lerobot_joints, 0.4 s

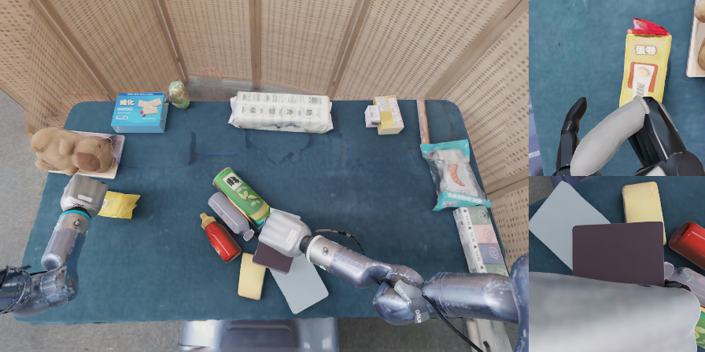R joints 69 -67 1 -112 -61 35 -30, 328 -44 133, -26 1 -97, 28 96 -6, 76, tips -31 87 124, -50 151 133, -43 84 83, -61 79 76, -73 80 61. L joints -69 -61 25 -105 10 59 53, 400 451 137, -16 26 -95, 98 -3 -17, 83, tips 20 81 132, 32 153 141, 29 76 82, 46 81 73, 59 83 56. Camera 226 -9 858, 36 1 -93, 3 -100 0
{"right_j1.pos": 69.1, "right_j2.pos": -67.0, "right_j3.pos": 0.9, "right_j4.pos": -111.6, "right_j5.pos": -60.7, "right_j6.pos": 34.9, "right_j7.pos": -29.8, "right_grip.pos": 78, "right_thumb_x.pos": -30.8, "right_thumb_y.pos": 87.1, "right_thumb_z.pos": 124.1, "right_index_x.pos": -49.8, "right_index_y.pos": 151.4, "right_index_z.pos": 132.7, "right_middle_x.pos": -43.1, "right_middle_y.pos": 84.2, "right_middle_z.pos": 82.6, "right_ring_x.pos": -60.6, "right_ring_y.pos": 79.2, "right_ring_z.pos": 76.5, "right_little_x.pos": -72.6, "right_little_y.pos": 80.2, "right_little_z.pos": 60.9, "left_j1.pos": -69.1, "left_j2.pos": -61.4, "left_j3.pos": 24.6, "left_j4.pos": -105.0, "left_j5.pos": 10.3, "left_j6.pos": 58.9, "left_j7.pos": 52.8, "left_grip.pos": 84, "left_thumb_x.pos": 19.7, "left_thumb_y.pos": 81.3, "left_thumb_z.pos": 132.5, "left_index_x.pos": 31.6, "left_index_y.pos": 153.1, "left_index_z.pos": 141.4, "left_middle_x.pos": 28.6, "left_middle_y.pos": 75.9, "left_middle_z.pos": 81.9, "left_ring_x.pos": 46.0, "left_ring_y.pos": 81.4, "left_ring_z.pos": 72.8, "left_little_x.pos": 59.2, "left_little_y.pos": 82.8, "left_little_z.pos": 56.0}

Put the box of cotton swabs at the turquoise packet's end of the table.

{"right_j1.pos": 69.3, "right_j2.pos": -66.0, "right_j3.pos": 1.4, "right_j4.pos": -112.6, "right_j5.pos": -61.1, "right_j6.pos": 34.8, "right_j7.pos": -29.3, "right_grip.pos": 32, "right_thumb_x.pos": -30.8, "right_thumb_y.pos": 87.0, "right_thumb_z.pos": 124.2, "right_index_x.pos": -49.8, "right_index_y.pos": 151.5, "right_index_z.pos": 132.7, "right_middle_x.pos": -43.1, "right_middle_y.pos": 84.2, "right_middle_z.pos": 82.6, "right_ring_x.pos": -60.6, "right_ring_y.pos": 79.2, "right_ring_z.pos": 76.5, "right_little_x.pos": -72.6, "right_little_y.pos": 80.2, "right_little_z.pos": 60.9, "left_j1.pos": -69.1, "left_j2.pos": -61.4, "left_j3.pos": 24.6, "left_j4.pos": -105.0, "left_j5.pos": 10.3, "left_j6.pos": 58.9, "left_j7.pos": 52.8, "left_grip.pos": 89, "left_thumb_x.pos": 19.6, "left_thumb_y.pos": 81.8, "left_thumb_z.pos": 132.1, "left_index_x.pos": 31.7, "left_index_y.pos": 152.5, "left_index_z.pos": 141.5, "left_middle_x.pos": 28.6, "left_middle_y.pos": 75.9, "left_middle_z.pos": 81.9, "left_ring_x.pos": 46.0, "left_ring_y.pos": 81.4, "left_ring_z.pos": 72.8, "left_little_x.pos": 59.2, "left_little_y.pos": 82.8, "left_little_z.pos": 56.0}
